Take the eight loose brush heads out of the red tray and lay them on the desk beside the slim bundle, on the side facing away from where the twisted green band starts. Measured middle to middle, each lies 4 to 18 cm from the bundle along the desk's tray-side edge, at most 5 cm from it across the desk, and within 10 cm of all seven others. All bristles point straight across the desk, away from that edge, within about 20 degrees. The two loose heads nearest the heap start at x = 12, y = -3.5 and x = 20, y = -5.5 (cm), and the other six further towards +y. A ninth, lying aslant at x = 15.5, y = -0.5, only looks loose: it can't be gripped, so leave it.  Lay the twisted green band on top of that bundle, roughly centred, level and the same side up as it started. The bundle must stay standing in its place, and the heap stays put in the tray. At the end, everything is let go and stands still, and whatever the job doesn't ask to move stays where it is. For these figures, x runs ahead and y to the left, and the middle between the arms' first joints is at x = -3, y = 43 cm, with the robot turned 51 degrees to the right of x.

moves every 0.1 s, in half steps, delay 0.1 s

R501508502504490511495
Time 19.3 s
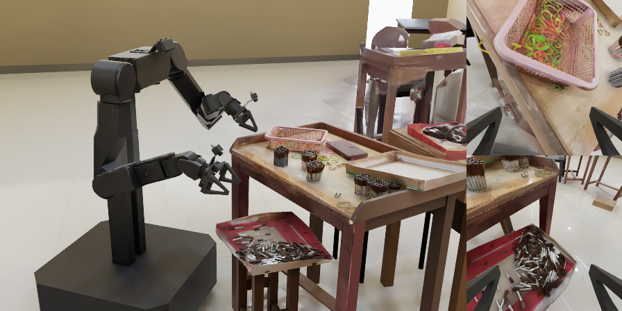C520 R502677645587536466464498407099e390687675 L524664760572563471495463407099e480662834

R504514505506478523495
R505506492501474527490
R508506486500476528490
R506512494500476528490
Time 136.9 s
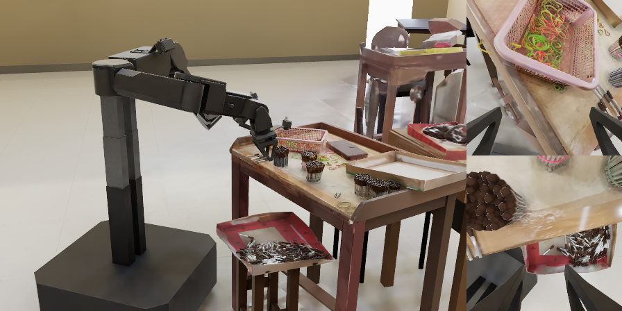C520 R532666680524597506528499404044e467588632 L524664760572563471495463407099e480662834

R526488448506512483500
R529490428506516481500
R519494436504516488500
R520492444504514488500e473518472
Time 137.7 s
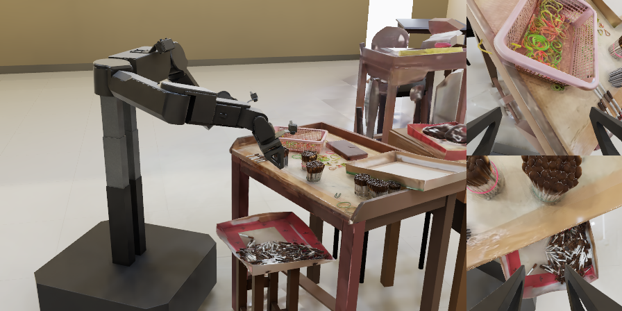C520 R541665660544590506513500401044e458593623 L524664760572563471495463407099e480662834

R527488441501512480500
R529490423501518480500
R517494436502514489500e476522481
R521494441502514487500e479524484
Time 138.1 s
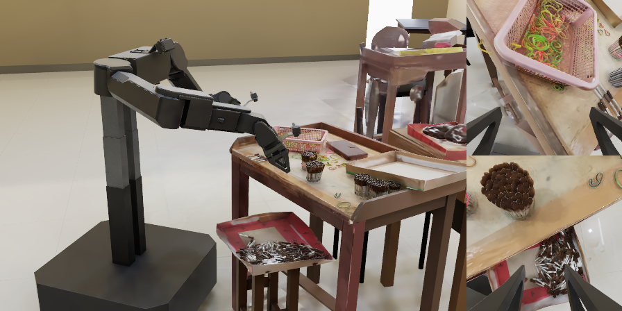C520 R546664650555584502505499400044e455595620 L524664760572563471495463407099e480662834

R529492440504516482500
R532492424501518480500
R520490437500514487500
R528496443500514487500
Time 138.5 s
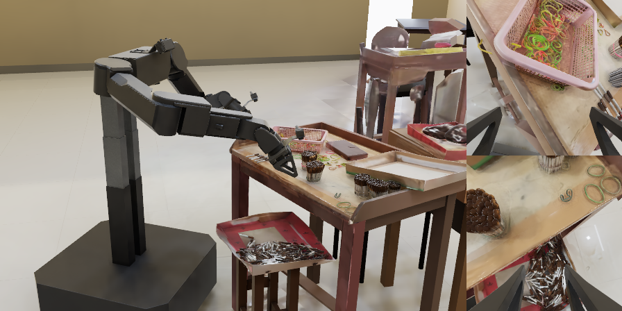C520 R551664640563577498497500400044e453600619 L524664760572563471495463407099e480662834

R544498446499514481500
R553504434499518481500
R536502465500512489500e512526510
R545502484500510489500e525530521
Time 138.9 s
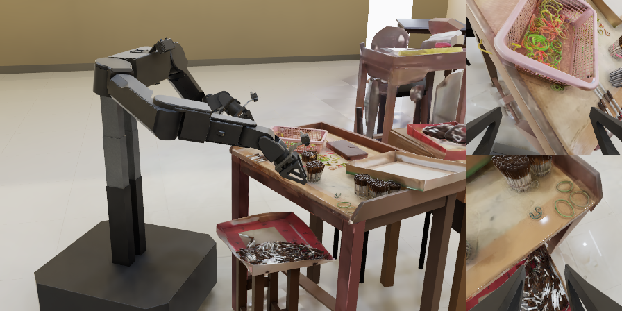C520 R558664628571570490487499401044e454603620 L524664760572563471495463407099e480662834

R557504492501508485500
R562510488500510487500
R535504491500508494500
R527502492
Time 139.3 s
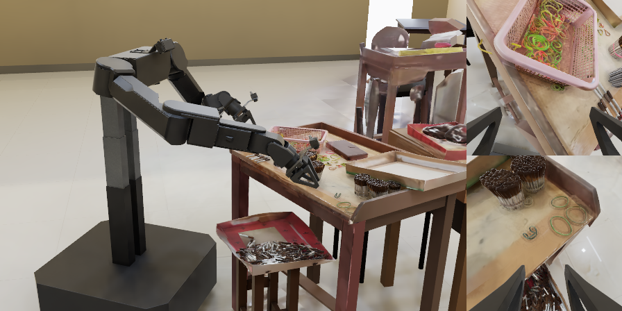C520 R567667627575565486482500402044e459608625 L524664760572563471495463407099e480662834

R530500500
R533504503
R531502510
R523500504
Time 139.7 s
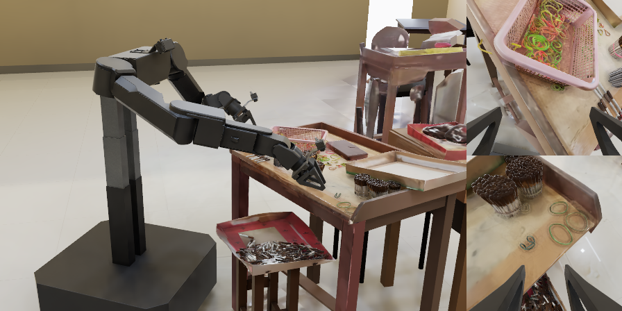C520 R571668626575564485481499402044e464609629 L524664760572563471495463407099e480662834

R518500498
R516500498
R519500506
R520500508
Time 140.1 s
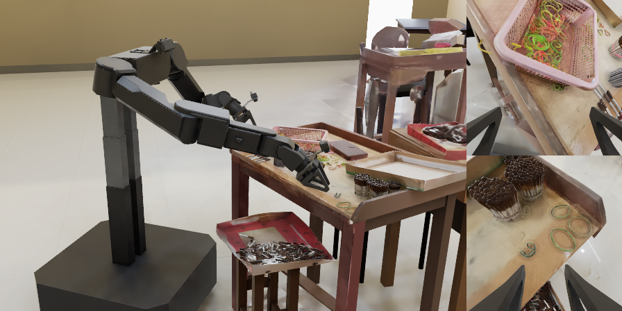C520 R574669626575564485480499402044e467610632 L524664760572563471495463407099e480662834

R517498506
R510498503
R504496501
R503496503
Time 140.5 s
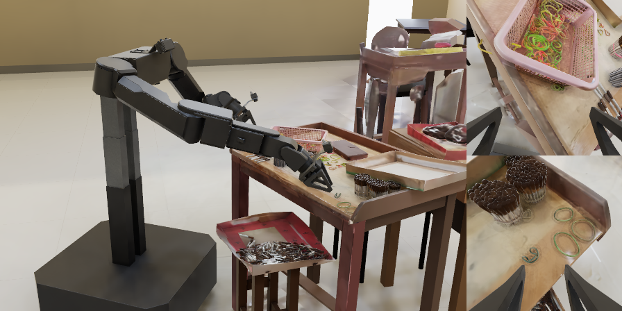C520 R576669626575564485480499402044e469610634 L524664760572563471495463407099e480662834

R504494505
R504494505
R503496503
R501498504
R501498504
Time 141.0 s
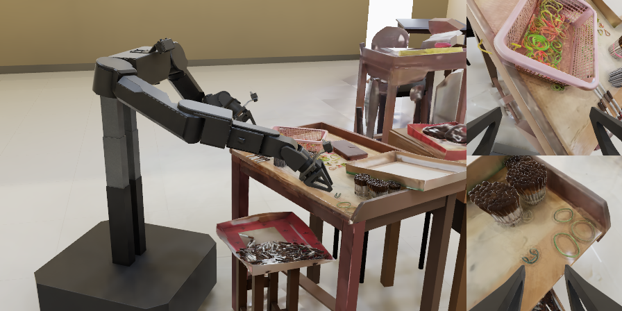C520 R577669626575564485480500402044e469610634 L524664760572563471495463407099e480662834

R501500504
R501500504
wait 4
R512504509501502497500
R523508515501504497500
R529516521499506498500
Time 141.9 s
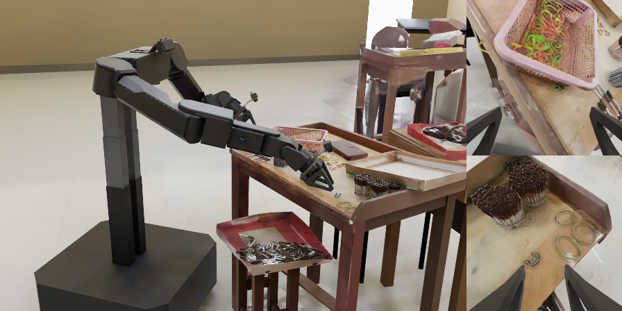C520 R578669627576563484480500402044e470611636 L524664760572563471495463407099e480662834

R526518518499506496500
R514514503
R505518490
R503518484
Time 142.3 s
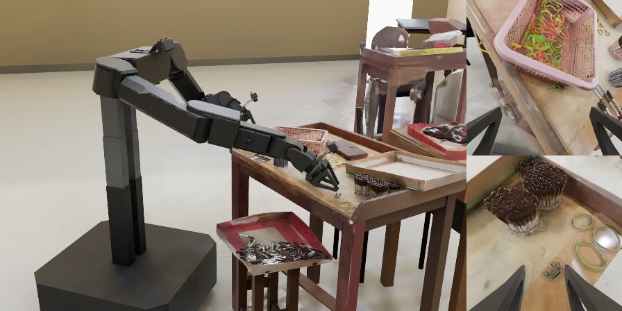C520 R583672632577561483478501402044e475613643 L524664760572563471495463407099e480662834

R503520490500506500500
R502516499
R502512499
R500512494
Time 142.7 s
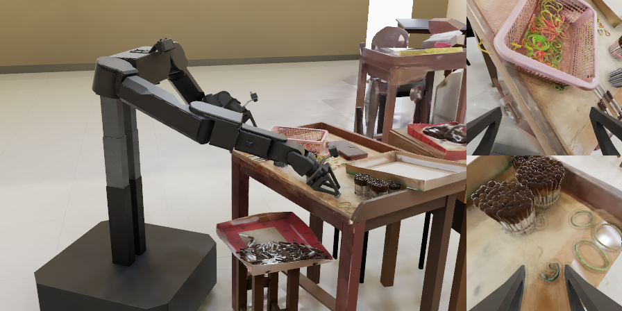C520 R584675632577561482476501403044e476615646 L524664760572563471495463407099e480662834

R498516490
R497518492
R498512494
R501504496
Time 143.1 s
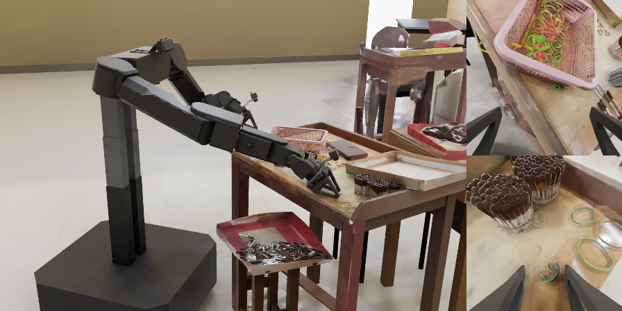C520 R584677631577561481476501403044e477616648 L524664760572563471495463407099e480662834

hold
hold
hold
hold
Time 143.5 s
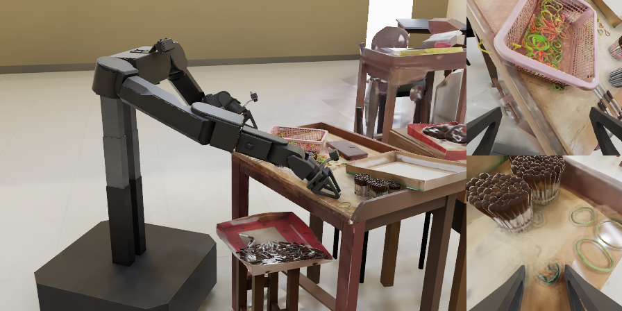C520 R584677631577561481476501403044e477616648 L524664760572563471495463407099e480662834

R499500498498500501495
R499500498498500501495
R499500498500500500492
R499500498500500500492
R499500498498500501492
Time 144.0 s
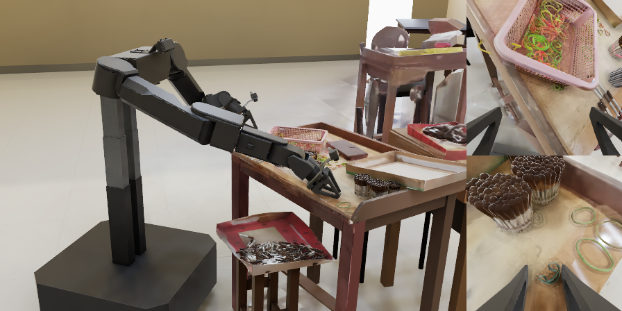C520 R584677631577561481476501403035e477616648 L524664760572563471495463407099e480662834

R499500498500500500492
R500500500500500500492
R499500498500500500492
R500500500500500500492
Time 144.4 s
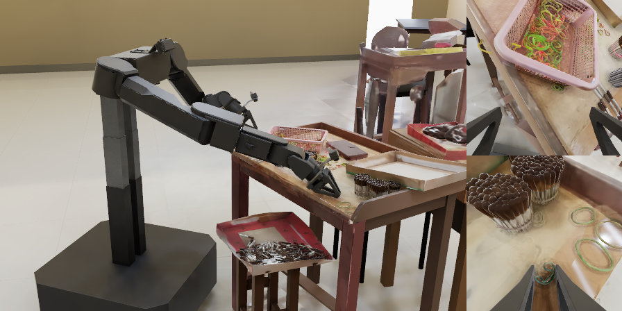C520 R584677631577561481476501403022e477616648 L524664760572563471495463407099e480662834

R499500498500500500492
R500500500500500500493
R499500498500500500494
R500500500500500500495
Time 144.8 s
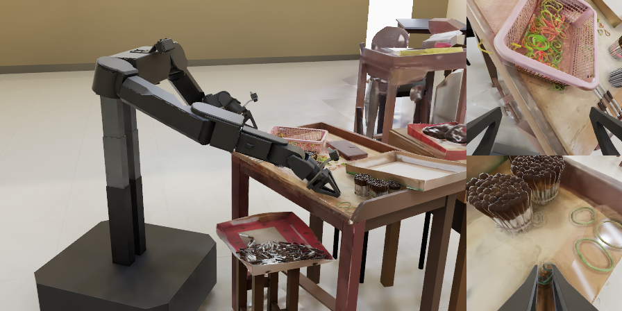C520 R584677631577561481476501403015e477616648 L524664760572563471495463407099e480662834

R499500498500500500495
R497486497500500500506
R494472494
R490454495
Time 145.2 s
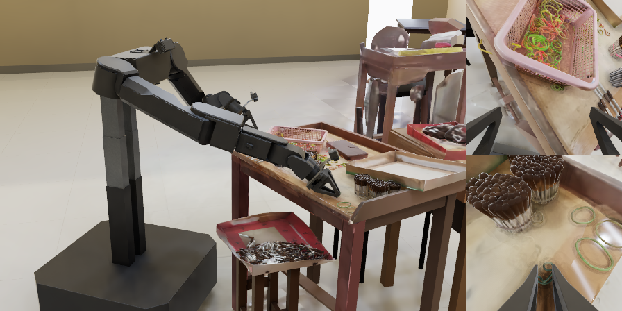C520 R583677631577561481476501403015e477615647 L524664760572563471495463407099e480662834

R489436487
R486412484
R482402492
R470398517501496496500
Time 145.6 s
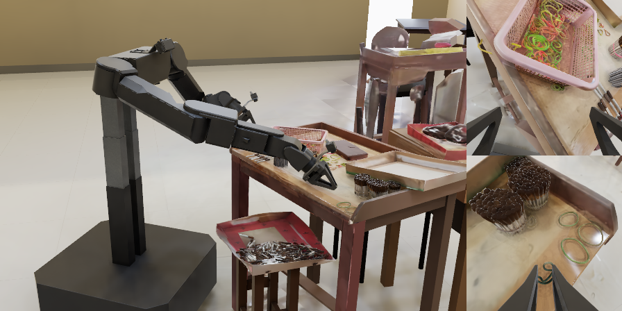C520 R580668628576562480474500403015e471611638 L524664760572563471495463407099e480662834

R459398540501496496500
R461430574502490495500e458486456
R467462591502490495500e474506475
R468488593504492499500
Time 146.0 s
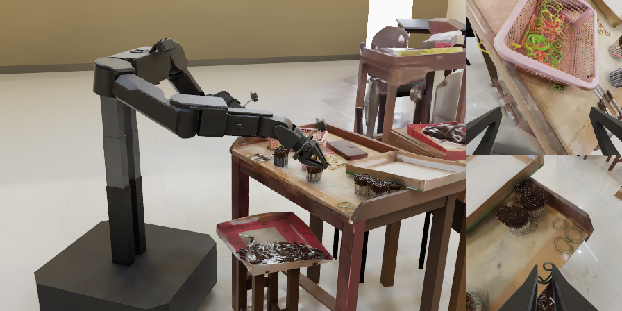C520 R572653633576560478473499404015e464604629 L524664760572563471495463407099e480662834

R477504566503492501500
R477500553
R472500551
R467502580502494499500
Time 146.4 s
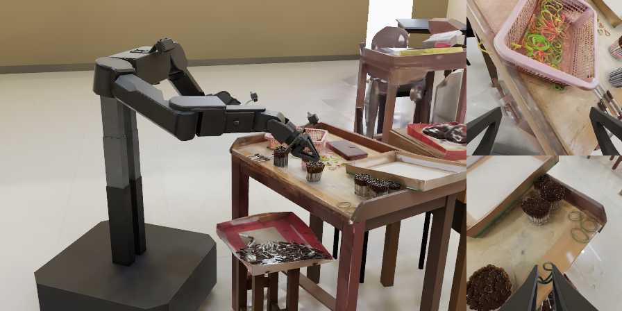C520 R567653644576561479473500404015e463606628 L524664760572563471495463407099e480662834

R478502561500492500500
R479502559500494500500e501520504
R473502565e505524509
R468506595504492501500
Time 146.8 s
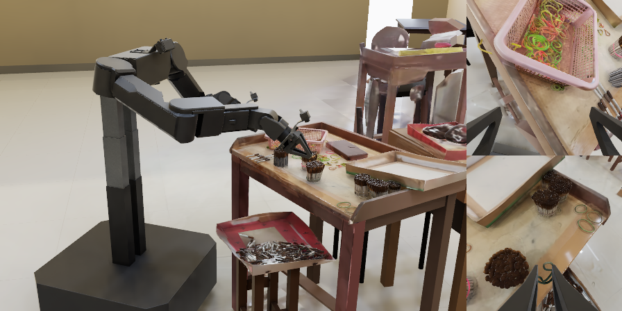C520 R562653652576561477472499404015e463608628 L524664760572563471495463407099e480662834

R482498579504490499500
R483492570501492497500
R474498563
R467504584502494499500
